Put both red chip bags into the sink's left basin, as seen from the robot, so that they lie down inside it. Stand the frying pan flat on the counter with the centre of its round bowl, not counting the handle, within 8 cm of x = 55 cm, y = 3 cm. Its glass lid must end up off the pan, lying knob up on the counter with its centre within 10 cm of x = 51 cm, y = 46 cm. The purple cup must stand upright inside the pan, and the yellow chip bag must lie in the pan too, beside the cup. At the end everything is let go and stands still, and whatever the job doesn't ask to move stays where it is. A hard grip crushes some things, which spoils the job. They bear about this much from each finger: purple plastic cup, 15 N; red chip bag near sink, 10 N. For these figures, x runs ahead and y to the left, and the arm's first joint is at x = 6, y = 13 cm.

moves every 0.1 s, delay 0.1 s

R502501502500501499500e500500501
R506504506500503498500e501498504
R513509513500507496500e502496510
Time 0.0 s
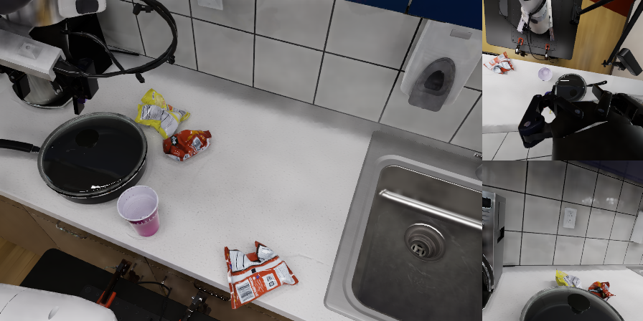C553 R423622362478597493404479520087e425560248

R523515521499512493500e504494516
R532522529499517490500e506492524
R538528536499521487500e508490530
R543533541500523485500e509489536
R546537546501525484500e510489542
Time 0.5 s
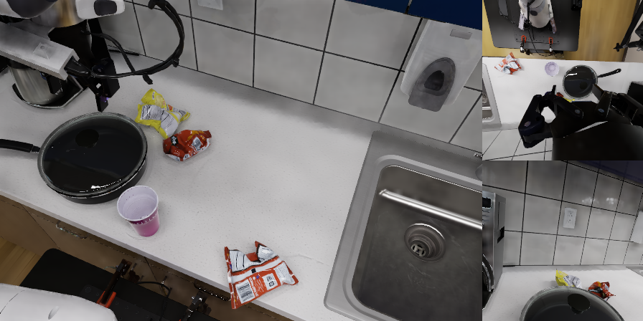C553 R432628370487599497407489536087e427558254

R548540549502527483500e511490546
R549543551504527483500e511491551
R548546553505527483500e511493554
R545548555507526483500e510496557
R542550555509525484500e510498560
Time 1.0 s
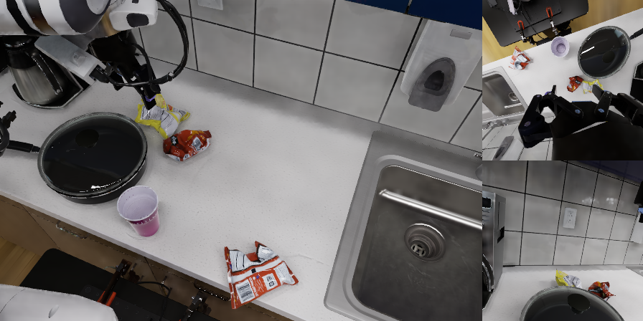C553 R451644388508600502424505565087e430555270

R537551556511523485500e509502561
R531553554512521487500e508505561
R524555552513519489500e507508561
R517556548513516491500e506511560
R511557544513514494500e505514558
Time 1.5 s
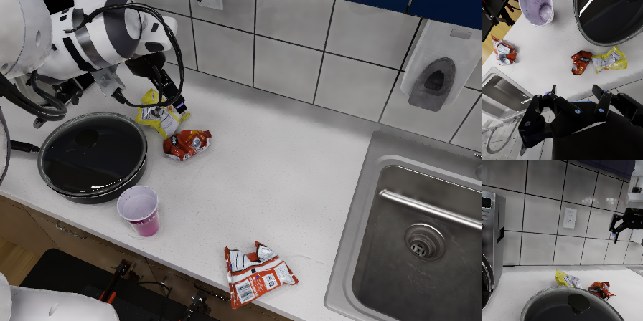C553 R465666408529595513447505585087e434556292

R504557539513511496500e504516554
R499556533513510499500e503517551
R495555527511508501500e502518547
R491552521510507502500e501518542
R490547517508505503500e500518537
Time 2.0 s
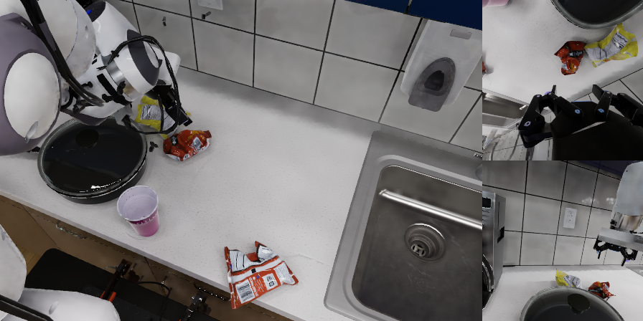C553 R465685419533592522457494590087e436561309

R489541513507504503500e500516532
R490534509506503504500e500514526
R492526506505503503500e500511519
R495517504503502502500e500508513
R498508503e499504507
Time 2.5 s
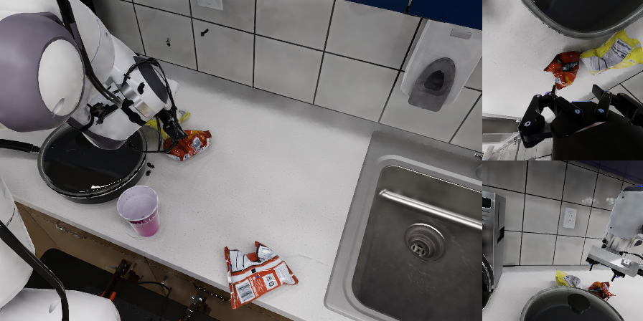C553 R460700422530591528461485591087e437566319

R500502502
hold
hold
hold
hold
R501501498497501501500
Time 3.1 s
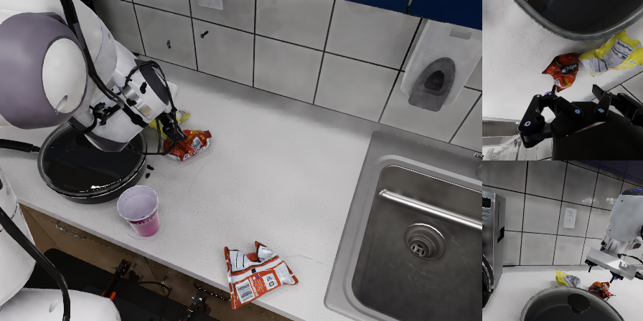C553 R460701423530591528462484591087e437567321

R501504496493501503500
R502507493487502505500
R504509492481502507500
R505514493483501506500
R504518496486500506500
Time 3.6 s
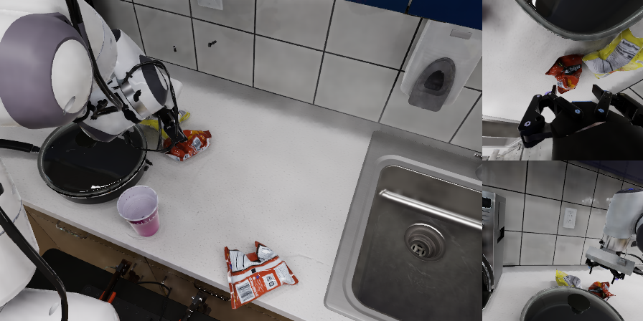C553 R461703421526595518466492594087e438568322

R504524497491499504500
R503526498493499503500
R503524499495499503500
R502518500496499502500
R501514501497499502500
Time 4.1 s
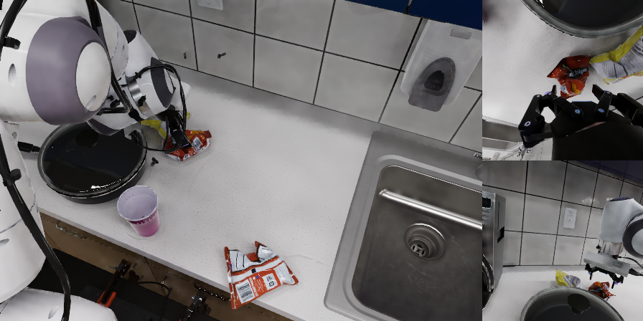C553 R463711421524597509467499595087e440572327

R501511501498498502500
R501511501499498502500
R502511501
R503511501
R503510501
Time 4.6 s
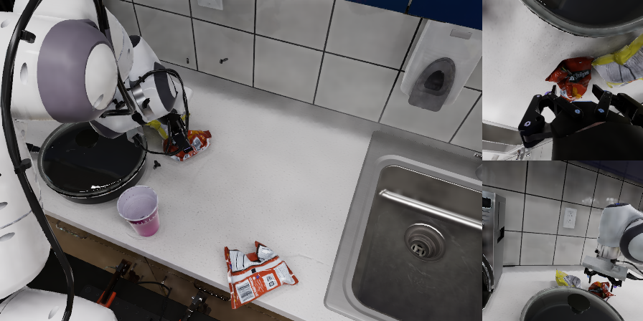C553 R463714421523597509467499594087e441574330

R503507501499498501460
R502504501499498501460
R502502500499498501460
R502501500499498501460
R502501499499498501460
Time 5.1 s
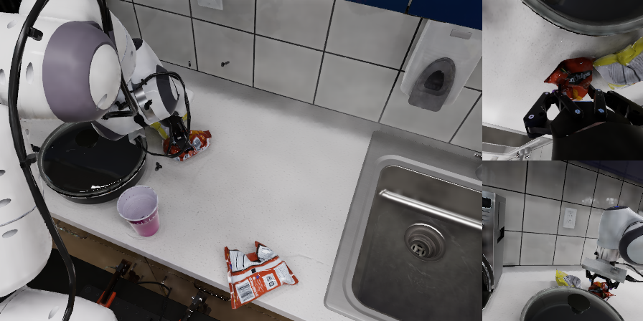C553 R464716421523597509467499594053e441575331

R501501499499499501460
R500501499499499501460
R498502499499500501461
R498502499499500501461
R498502499500501501461
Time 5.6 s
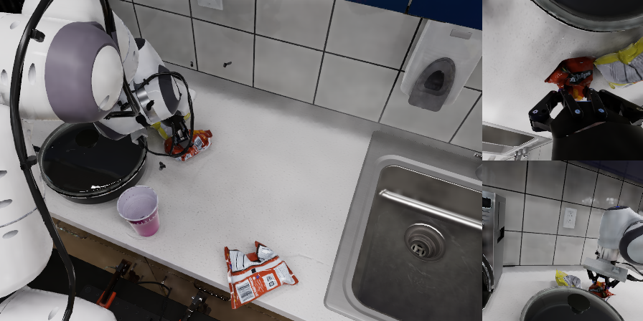C553 R464716421523597509465500594039e442575331

R498502499
R498502499
R498501499
R498501499
R498501499
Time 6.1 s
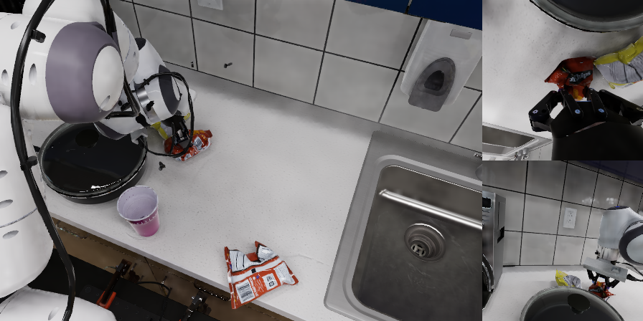C553 R464716421522597509466499594039e442575330

R498501499
R499501499
R499501499
R499501499
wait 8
R499489499
R499476499
R500454498
R503431496
R511420489
R517418481
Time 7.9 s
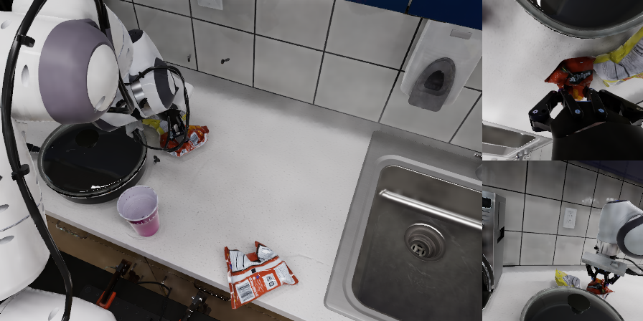C553 R462706422521597508468499595039e441571325

R520427472
R520437466
R515455472
R510469480
R506479487
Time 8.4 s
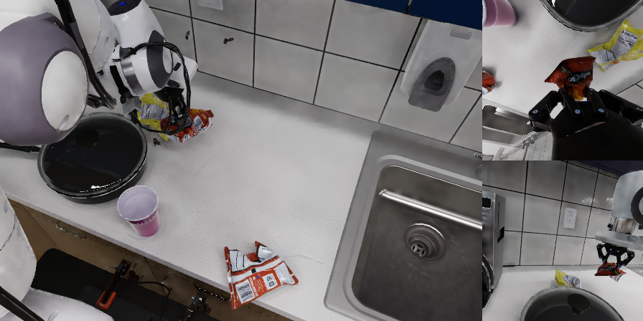C553 R467689416521597509468499595039e439563313

R505485492
R505486494
R506485496
R506486496
R504489497
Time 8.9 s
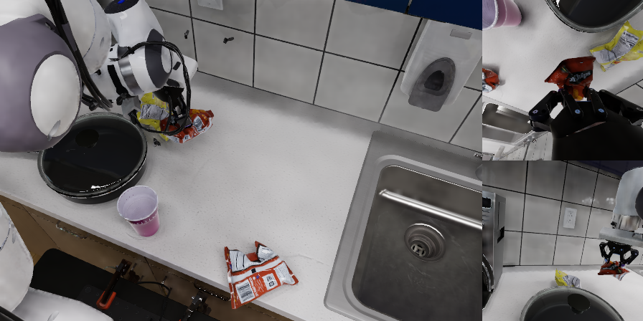C553 R468687414522597508467499594039e439562310

R501493497
R500498498
hold
R500503501
R500503502
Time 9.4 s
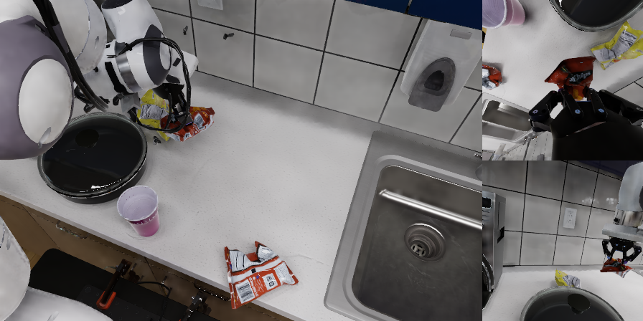C553 R468685413522597509466499594039e439560308

R500502502
R500502503
R500502503
R500502503
R500502503
R500502503
R500501503
R500500503
R500500503
R500499503
R500500502
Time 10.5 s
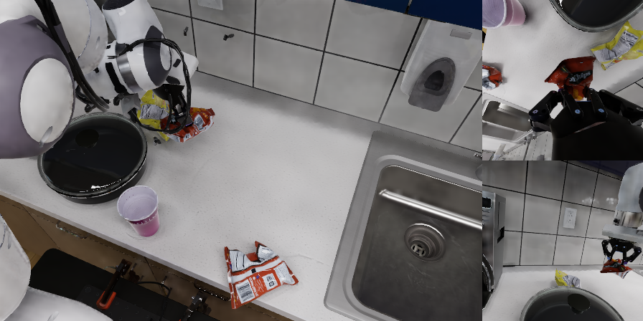C553 R468685413522597508466500594039e439561308

hold
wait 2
R513500493
R525500486
R537500479
R543500473
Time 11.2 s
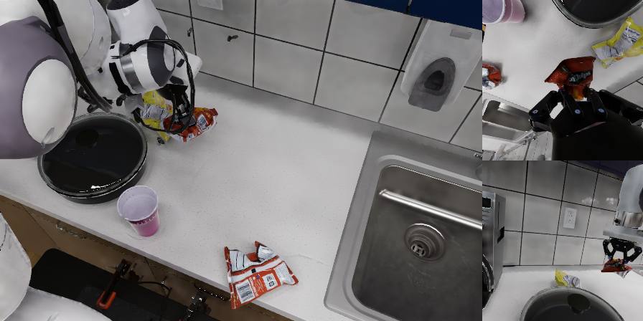C553 R472685412522597508467499594039e440561308

R543499469
R541497467
R539496467
R538495467
R537496467
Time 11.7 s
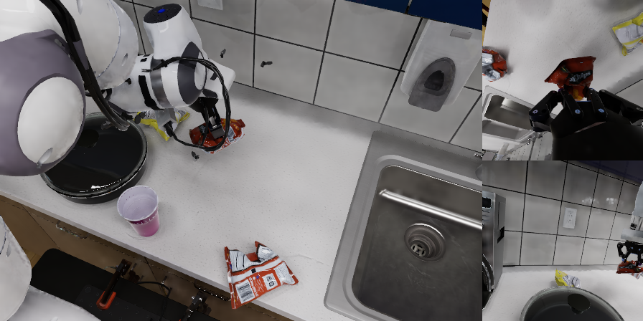C553 R489687404522597508468500595039e443560306

R537496467
R537497467
R537498467500497500490
R537498468500496500490
R537499468500495500490
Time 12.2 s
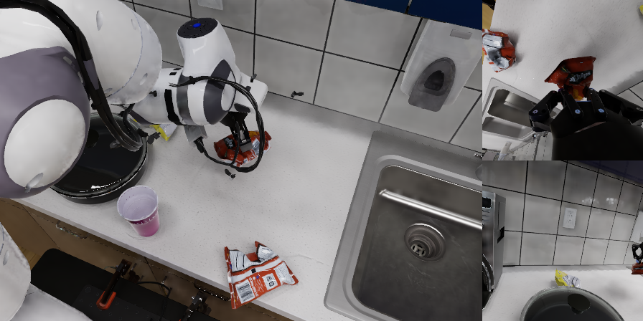C553 R506687393522597508467500594039e446559302

R537499469500494500490
R537500470501494500490
R537501470501494500490
R537502471500494500490
R537504472500493500490
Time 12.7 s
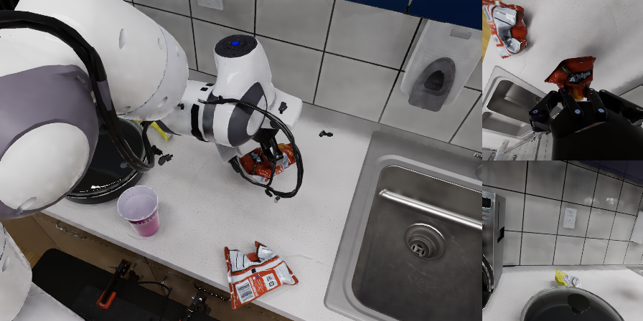C553 R521688383522597509462500592039e449560300

R537505473500493500490
R538506474500493500490
R540506475500493500490
R541506476500493500490
R543506477500494499490
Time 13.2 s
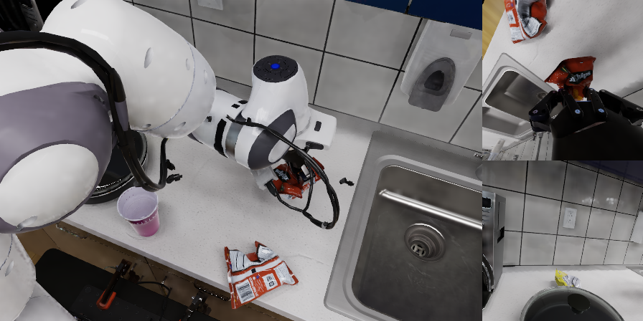C553 R534689374520597511456499590039e453560300

R543506478500494499490
R543506478499494499490
R543506479499493500490
R543506479500493500490
R543506480500493500490
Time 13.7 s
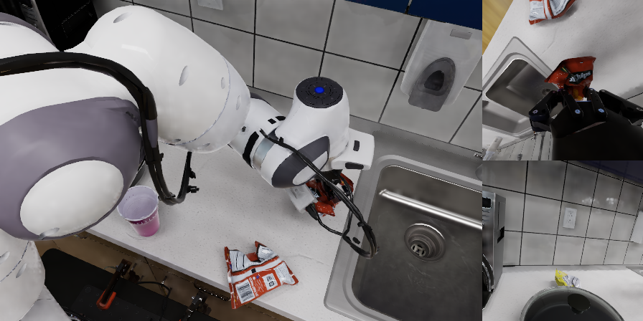C553 R550691364520597512451499587039e459563300

R543506480499493500490
R542506480499493500490
R542507480499493500490
R541507480499493501490
R541507480499493501490
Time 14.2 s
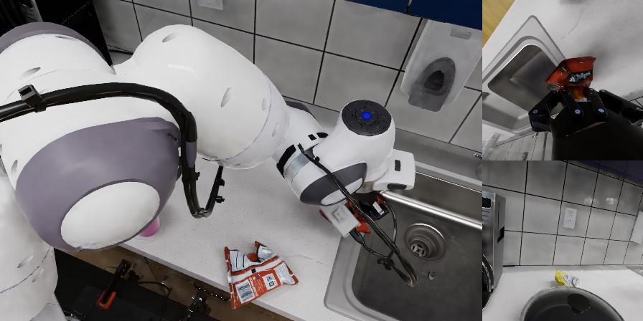C553 R566693354521597514445500584039e467566301

R541506480499494502490
R541506480500494502490
R541507480500493502490
R541507481500493502490
R541509481499493501490
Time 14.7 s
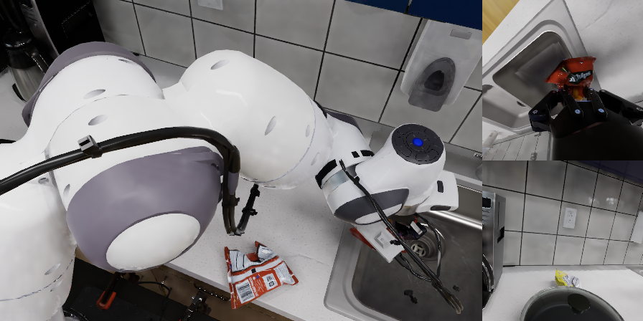C553 R583695344519597515440500580039e477572299

R541511482499493501490
R541515483500493502490
R541517484500493502490
R541521484500494502490
R541523485500495501490
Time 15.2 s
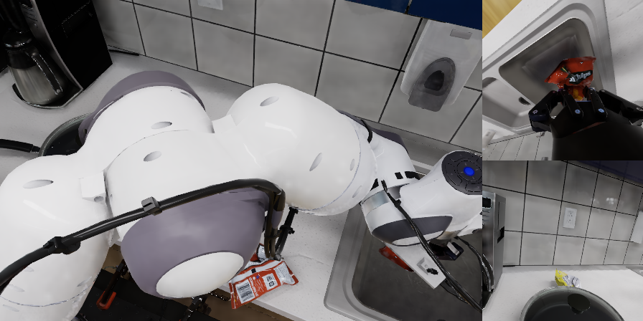C553 R598700335518597516435500576039e487580297

R539527487500496501490
R538529488500497501490
R536532489500497502490
R535534490
R535536491
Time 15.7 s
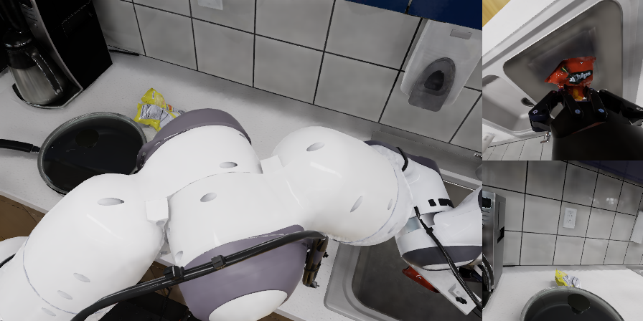C553 R609709329518597516434500575039e497590295

R534537492
R534538492
R533539492
R533539492
R532540492
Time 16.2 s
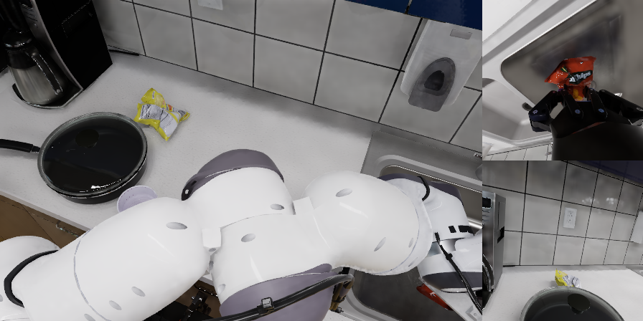C553 R621724324517597516434499575039e506608294

R528541494
R524540495
R518533497
R513528499
R508523500498497500490
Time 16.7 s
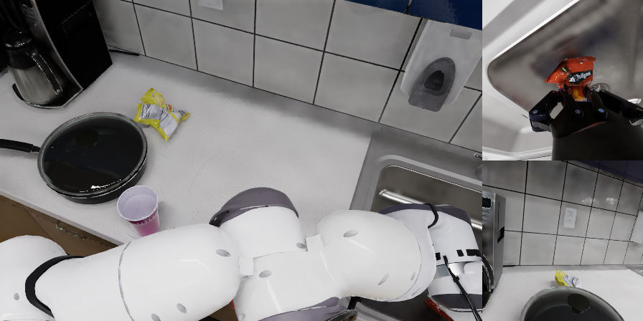C553 R629737322517597518434498575039e511625292

R504520501498497500490
R502517500498497500490
R501512500498497500490
R500510499498497500490
R500509499498497500490
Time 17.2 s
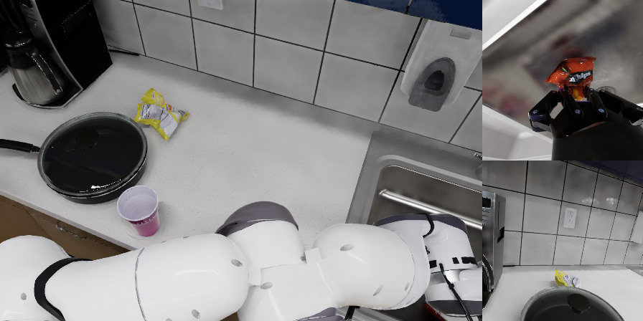C553 R630743322517597518434498575039e512632292

R500509498497497500490
R500510498497497500490
R499511499497497500490
R499508499498497501540
R499505499498498501540
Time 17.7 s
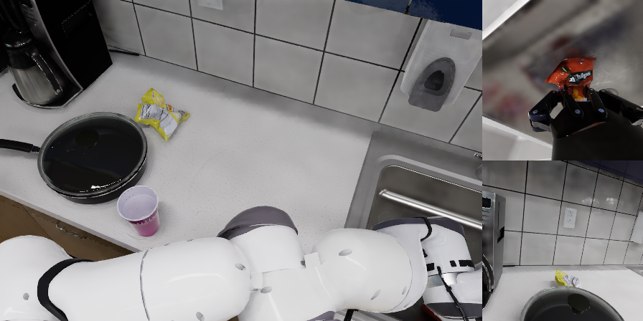C553 R630746322517597518434498575039e512635292

R499503499498498501540
R498501498497497501539
R497501498497497501530
R497502499497497501520
R497502499498498501511
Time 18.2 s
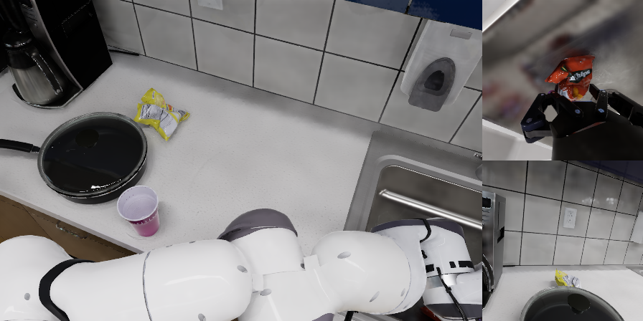C553 R630747322518597518433499574081e512636292

R498501499
hold
hold
hold
hold
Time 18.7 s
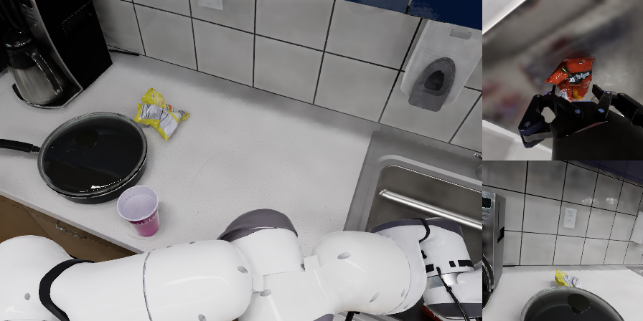C553 R630747322517597516432499573087e512636292

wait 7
R500480500
R499459500
R491445501
R480438501
R466442500
R456450499499500503500
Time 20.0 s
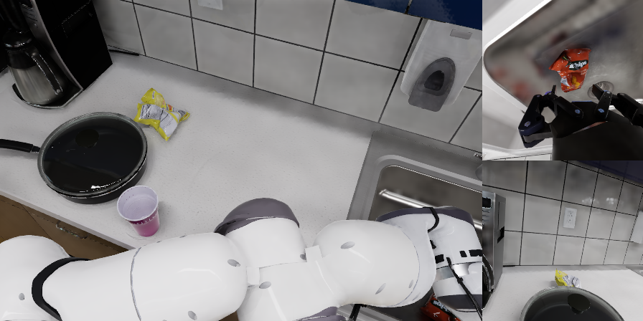C553 R632734323519597517432500573087e511627292

R451456498
R449460497
R447462496
R446463495
R444465495
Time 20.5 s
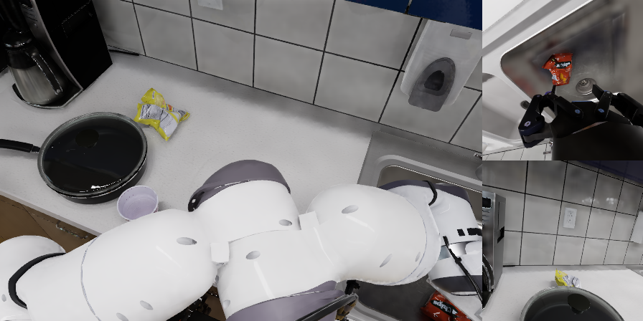C553 R619718326516597518431498573087e505604291

R443467495
R441471494498504500500
R440474494497506501500
R439478493497508502500
R440480493497509502500
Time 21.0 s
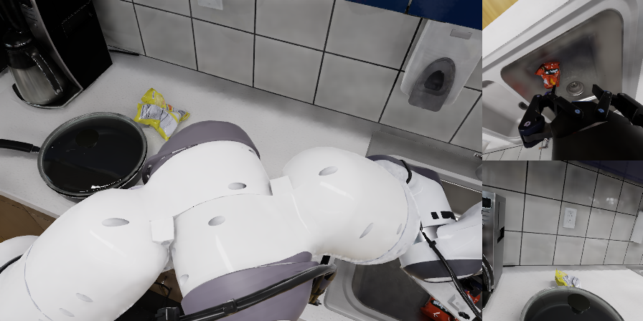C553 R602710328514598517433497575087e495587291

R441483491497509501500
R442485490496509501500
R442487489496509501500
R443488490497509500500
R444488490497509500500
